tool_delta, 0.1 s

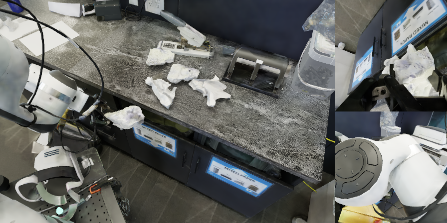R -234 726 503, 57 82 9, -15 -1 99, 50. Camera 758, 0 81 59, 100 0 0

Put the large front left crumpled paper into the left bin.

R518512551501502497460
